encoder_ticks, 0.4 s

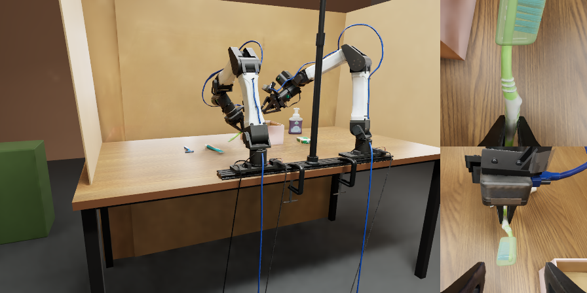R joints 28 95 69 -22 -40 -42, 335 43 191, 16 81 -57, 99 -14 8, 48. L joints 0 110 82 -65 33 91, 342 154 101, -7 -54 -84, -100 3 6, 10. Camera -877 726 337, 91 -34 -23, -35 -94 0
2368,3133,2834,1795,1597,1571,48,2048,3300,2980,1303,2422,3086,10

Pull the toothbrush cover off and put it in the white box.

2370,3121,2832,1797,1608,1580,48,2053,3280,3003,1298,2443,3077,0
